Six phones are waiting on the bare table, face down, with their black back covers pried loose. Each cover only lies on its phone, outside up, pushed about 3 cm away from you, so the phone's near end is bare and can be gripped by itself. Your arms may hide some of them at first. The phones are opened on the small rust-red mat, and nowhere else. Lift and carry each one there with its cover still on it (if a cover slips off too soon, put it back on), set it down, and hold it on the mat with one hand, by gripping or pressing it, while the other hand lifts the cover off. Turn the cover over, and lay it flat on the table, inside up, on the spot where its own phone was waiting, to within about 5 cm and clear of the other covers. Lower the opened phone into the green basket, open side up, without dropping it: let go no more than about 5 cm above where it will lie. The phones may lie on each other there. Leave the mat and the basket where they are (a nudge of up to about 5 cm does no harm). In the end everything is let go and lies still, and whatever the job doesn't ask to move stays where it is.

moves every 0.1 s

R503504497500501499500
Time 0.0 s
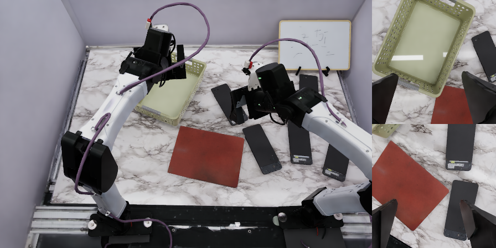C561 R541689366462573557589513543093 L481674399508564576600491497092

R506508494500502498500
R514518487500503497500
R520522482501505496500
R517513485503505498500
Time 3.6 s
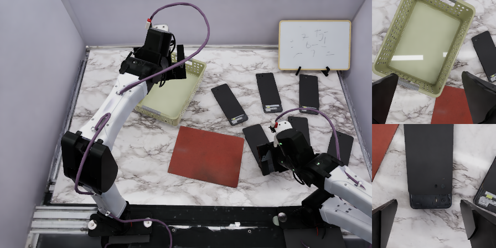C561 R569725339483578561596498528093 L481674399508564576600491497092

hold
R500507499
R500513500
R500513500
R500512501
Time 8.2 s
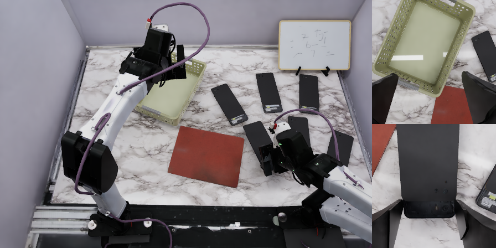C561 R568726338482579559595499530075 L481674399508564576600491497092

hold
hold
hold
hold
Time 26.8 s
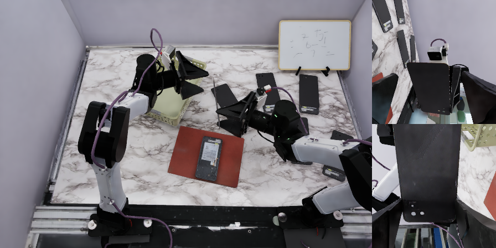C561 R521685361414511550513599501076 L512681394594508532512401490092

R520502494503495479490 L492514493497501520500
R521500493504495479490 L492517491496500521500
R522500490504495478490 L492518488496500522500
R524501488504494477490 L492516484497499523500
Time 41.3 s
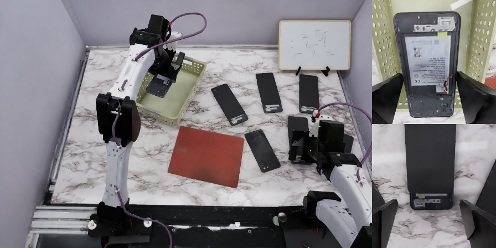C561 R598726346509578562599498488092 L479701415520589541590499457075

L500502500
hold
hold
R501505501 L501509500500499500490
R503511502 L501518500
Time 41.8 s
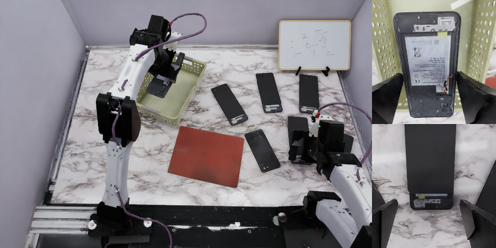C561 R598726347509578562599498488092 L479702415520589540590499457075

R503517502 L500533500500498500490
R503521500 L501540501500497500490
R501517501 L502533504502497500490
R501510503 L503529507504497500490
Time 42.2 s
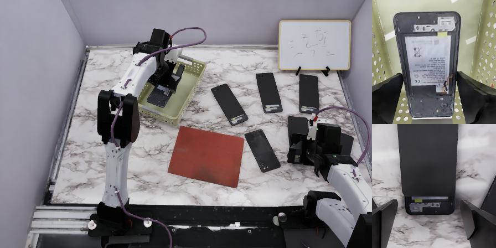C561 R599732346509579560599498487092 L478715413519591537590498457075

R501505504 L503525509505497499490
R501504503 L503525508505497499490
R501504501 L503518506504498500490
R501504499 L503514507504498500490
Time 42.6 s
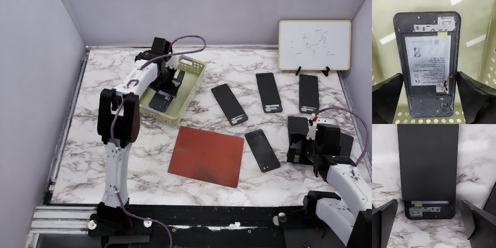C561 R599733347509578562599498487092 L479723413520590538590498457075

R501503499 L503512507503498500490
R501503499 L502514504502498500490
R501504498 L502515502
R501504498 L501517500
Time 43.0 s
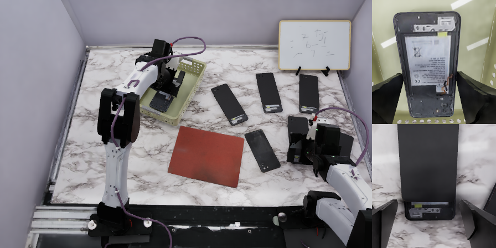C561 R599733347509578562599498487092 L479725415521589541590499457075

R500503498 L501515500
L501517500
L501519499499498501490
L500518498498497501490
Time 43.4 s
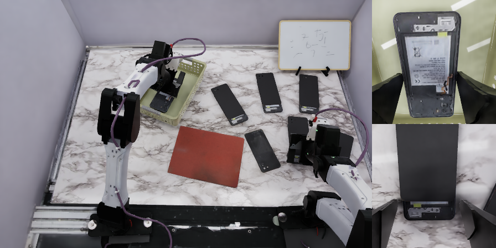C561 R599734347509578562599498487092 L479727415521588542590499457075

L500517498498497501490
L500514499498497501490
L500514499498498501490
L500514498498498502490
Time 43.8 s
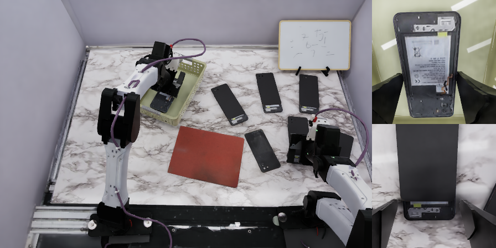C561 R599734347509578562599498487092 L479727415521588542590499457075

L500514497497498502490
L500514497497498502490
L500513497497498501490
L500512497497499501490
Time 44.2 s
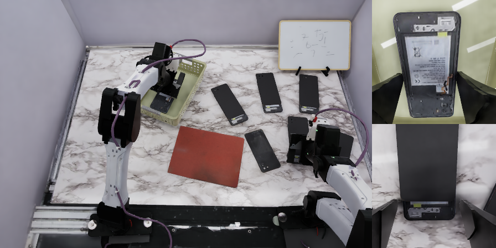C561 R599734347509578562599498487092 L479729415520589542591499459075

L500508498
L500503499
hold
L500498500
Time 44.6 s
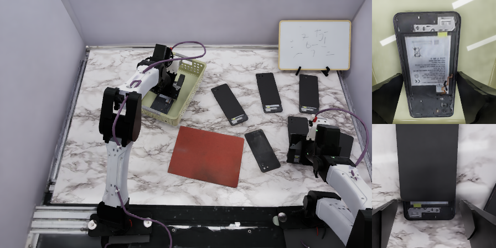C561 R599734347509578562599498487092 L479731415519589541591499459075

L501498500
L501498500
L500498500
L500498500
hold
L501498500
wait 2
R500500500500500501470 L500498500500500500518
R500500500500500501470 L500498500500500500518
R500500499500500500477 L500498500500500500516
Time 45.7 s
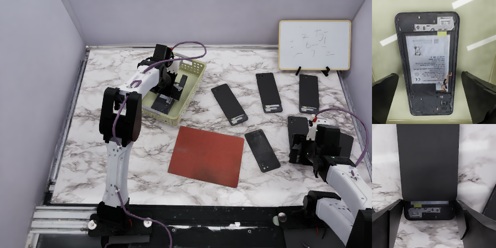C561 R599734347509578562599498487075 L479731415519589541591499459091

R500500500500500500487
R500500500500500500487
R500500500500500500487
hold
L500498500
L500497500
R500494500 L500486500
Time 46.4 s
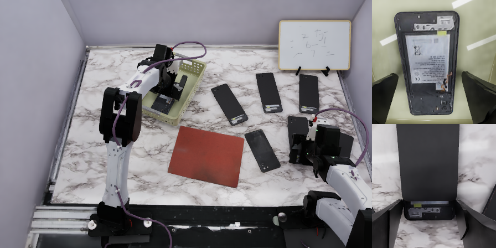C561 R599734347509578562599498487076 L479731415519590540591499459092

R500488500 L500475500
R500472500 L501456500
R500456501 L501441498
R495448510 L505432492499498500500
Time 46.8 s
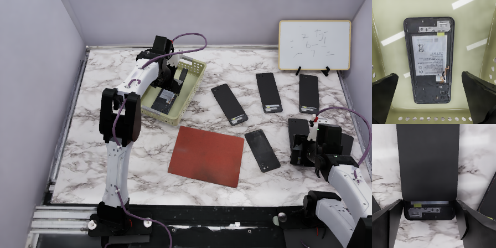C561 R599730344509580559599498488076 L479720417519589541591499459092

R491446520504500500490 L508430485498496500500
R478459523504500500490 L515443474495494501500
R468472523 L520458466493493502500
R461481519503503500490 L521478462491493502500
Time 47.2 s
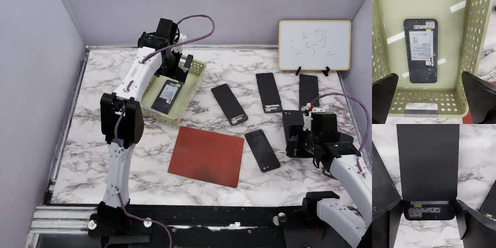C561 R591722348505581558600498494076 L486702413518589542592499461092

R460483518505505500490 L520490463491493502500
R465480519508508500490 L514495470493492502500
R464478520509509501490 L514495474496492501500
R462477519510510501490 L513494476497492501500
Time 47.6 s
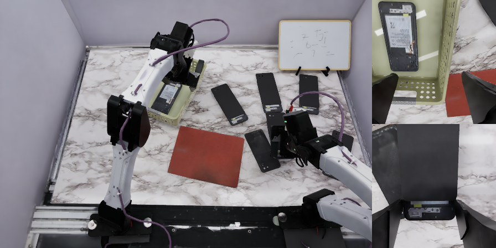C561 R578723348504583555600497496076 L494701404516592536594498465092

R460477519510509501490 L513495476498492501500
R458478515510509501490 L514498475497492502500
R458479513509509502490 L515502473496492502500
R459480512509510502490 L515504474495493502500
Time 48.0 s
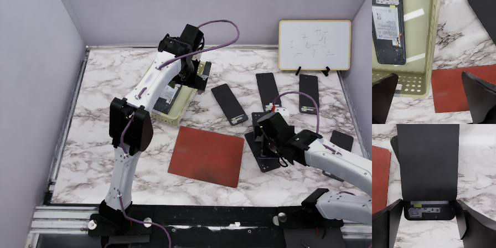C561 R564722348505583556600497497076 L501700399514592536595497469092

R458480509509509502490 L514504474495493502500
R457480507509509502490 L514503474495492502500
R457481505509508501490 L513502474495492503500
R457481503509508501490 L513504475496492503500
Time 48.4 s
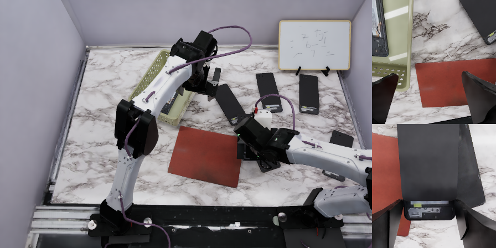C561 R550722346504583556600497496076 L508700391513594533596497472092

R457482502509509501490 L513505476496492503500
R458482500509508501490 L514507477497492502500
R458484497508508501490 L513512477496492502500
R459486495508508501490 L513518477496492503500
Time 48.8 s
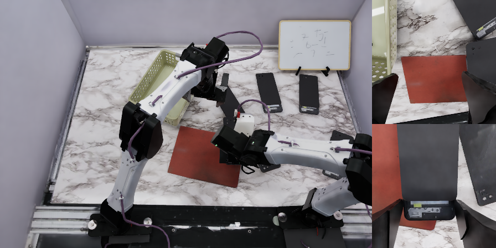C561 R536722342505583556600498495076 L515702385511594531597496477092

R460487494508507501490 L512522477496492503500
R472487499508507501490 L506518484497493503500
R474491499509506500490 L507522487498493502500
R474494499509506500490 L508523490499493502500
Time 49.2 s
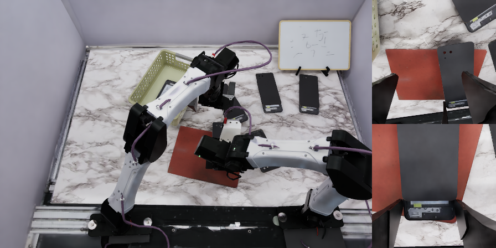C561 R526723338505583556600499492076 L519706379509596527598497480092

R471496497509505499490 L507528490498493502500
R472499498508504500490 L506529491499494502500
R479499502509504501490 L504530494499495502500
R484497506509504501490 L502530495499496502500
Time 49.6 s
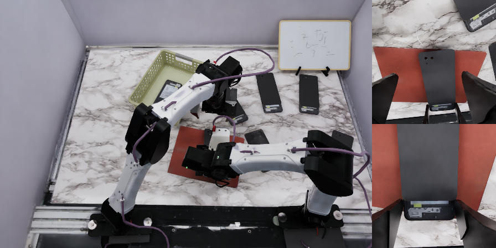C561 R519728334507583555600497492076 L522712376507596526599497484092

R486496508510504501490 L501526498500496502500
R486494510510503502490 L500524500500497502500
R486492511510502502490 L497523501500497502500
R487492511509502502490 L496524501500498503500
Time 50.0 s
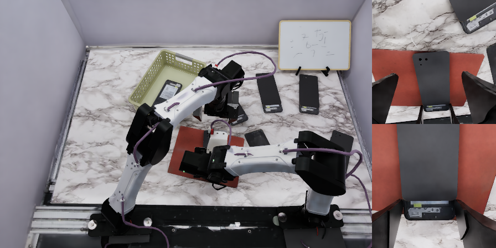C561 R518731333508582556599497490076 L524715375508596527599496485092

R488493510508502502490 L495526500499498503500
R489492510508501502490 L495523499499498503500
R490493509508501502490 L495522500499498503500
R490493509508501502490 L494522499499499504500
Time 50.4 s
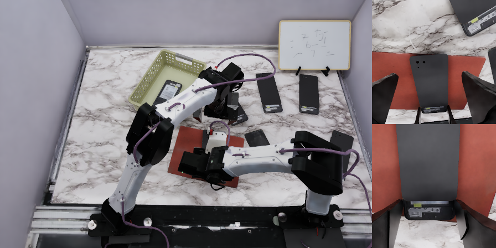C561 R517732334508582557599498489076 L524717376509596527599495485092

R492493509507501501490 L494521499499499504500
R494492508507501501490 L494521498499499504500
R494491508507501500490 L493520498499499504500
R494491508507501500490 L493519498499499504500
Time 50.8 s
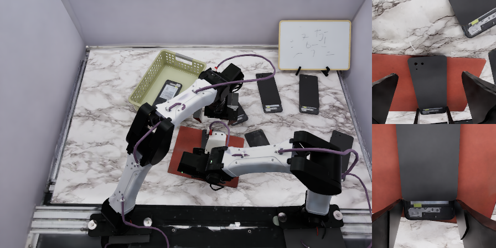C561 R516732334508582557599498489076 L524718376509596527599495485092

R495491508507501500490 L493517498499499504500
R496491508506501500490 L493516498499499504500
R497490507506501501490 L494514498498499503500
R498492506505501500490 L496510499
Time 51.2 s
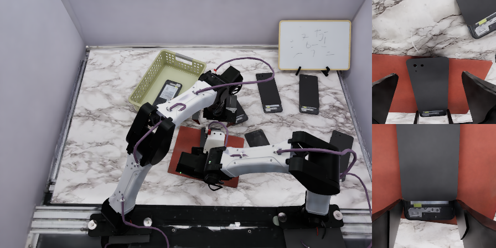C561 R515731335508579560599499489076 L523720375506596527599498486092

R500494504503500500490 L499507500
R500496502 L499505500
R502498500 L499504499
R502499499 L499502499
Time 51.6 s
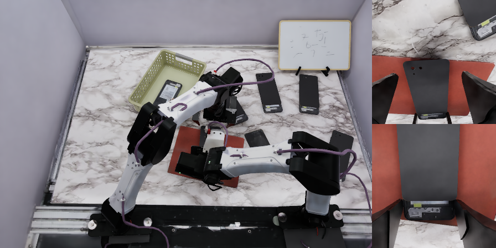C561 R514730336508578562599499488076 L523722375505596526599498486092

R502499499
R502499499
R502499499
hold
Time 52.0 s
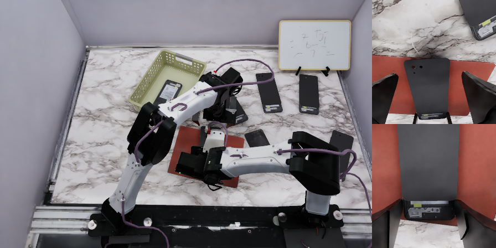C561 R514730336508578562599499488076 L522722375505596526599498486092

hold
hold
hold
hold
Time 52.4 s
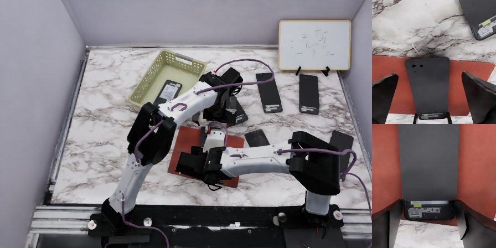C561 R514730336508578562599499488076 L522722375505596526599498486092

hold
hold
hold
R501501499
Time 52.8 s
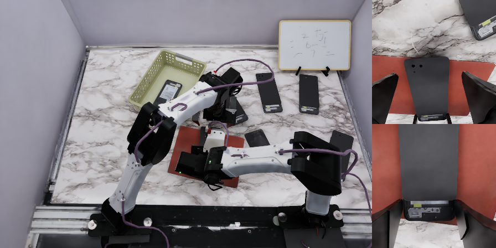C561 R514729336507578562599500488076 L522722375505596526599498486092

R501502499
R502503499
R501502499
R501502499
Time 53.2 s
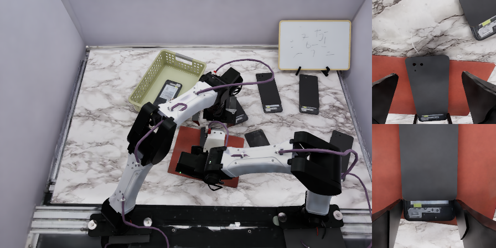C561 R515730336507578562599500489076 L522722375505596526599498486092

hold
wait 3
R500504500501500500490 L498504500500499500500
R499506500 L496509500
R499508500502500500490 L496515500500498500500
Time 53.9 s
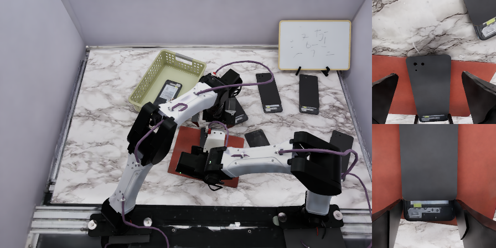C561 R515730336507578562599500489076 L521724374504597525599499486092

R499509500503501499490 L498515502
R499510501503501499490 L500512505503497498500
R499510501503501499490 L502509507503497498500
R499510501 L502508507503498498500
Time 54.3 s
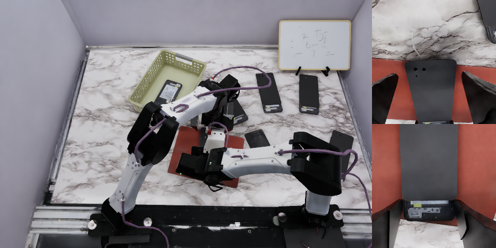C561 R515730336507577563599500489076 L521729373504597524599499488092

R499511501 L502506508503498498500
R499511501 L501508507
R498511501 L500509505
R498511501 L500509505
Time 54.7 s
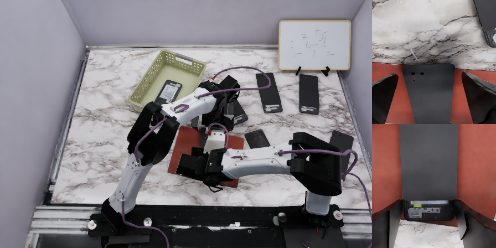C561 R515730336507577564599500489076 L521730374505597525599498488092

R498510501 L499509505
R498510501 L499508505
R498510501 L499506505
R498509501 L499505505
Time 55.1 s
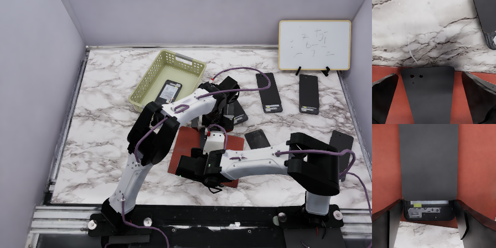C561 R515732336508576564599498490076 L522731374505596526599498488092

R499507501 L498505504
R499503502 L498505504
L498504504
L498503502
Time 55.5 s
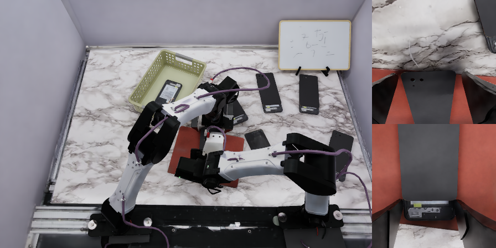C561 R514733336509576565599498489076 L521732375505596526599498489092

L499501501
hold
hold
hold
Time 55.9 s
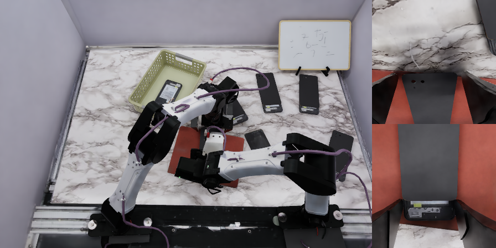C561 R514733336509576565599498489076 L521733375505596526599498489092

hold
R499501500 L501499500500501500470
R500501499 L500499500500501500470
R500501499 L501499500500501500478
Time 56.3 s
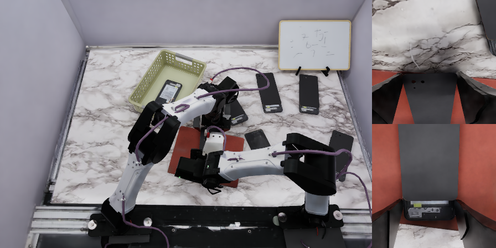C561 R514733336509576565599498489076 L521733375505596527599498489075

R499501500 L500499499500501500487
L500494502500501500487
L500489505500501500487
L501477511
L502464518
L502461519
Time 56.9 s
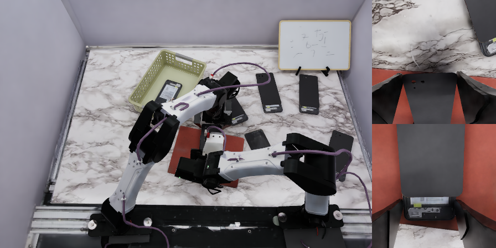C561 R514733336509576565599498489076 L522727379505596528599497490075

L498465514
R500501500500500501517 L493476502497501498490
R499501499500500501517 L491484497496502495490
R500498499499500501516 L490483495496501487490
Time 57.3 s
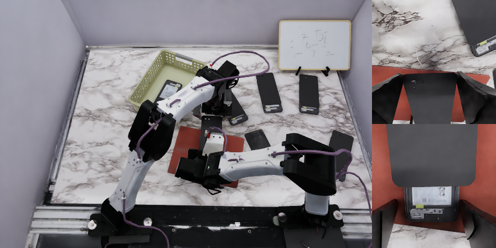C561 R514734336507575565599501488091 L521722382507596527600496491075

R502493499 L489475495497501479490
R503482499499499502500 L492460498501501471490
R503470499499498506500 L499447505505501465490
R504457499498497514500 L505443507507502463490
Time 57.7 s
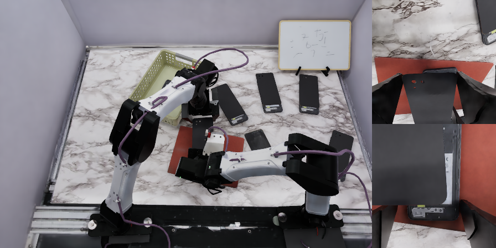C561 R513731336504575566599505488092 L513718380522595523597478497075

R506448498498495520500 L510447507506503463490
R510446499497493524500 L512453506505504464490
R512450499496491525500 L514456506504505464490
R513453501496490525500 L515454508504504464490
